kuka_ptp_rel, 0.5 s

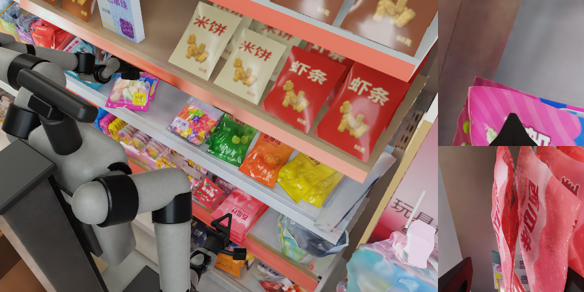R joints 29 38 -28 -90 113 -16 -48, 331 -167 84, 99 15 -5, -5 -1 -100, 55. L joints -40 82 -59 -115 11 5 8, 499 293 414, 87 -23 -43, -49 -35 -80, 0. Camera -287 -585 1365, 51 38 -77, 60 -80 0

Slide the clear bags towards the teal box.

R: PTP_REL {A1 0.29, A2 -0.55, A3 0.85, A4 0.06, A5 -0.77, A6 0.70, A7 0.43}
R: GRIP(55.9)
L: PTP_REL {A1 1.77, A2 -7.98, A3 -0.84, A4 -12.39, A5 18.50, A6 11.75, A7 8.31}
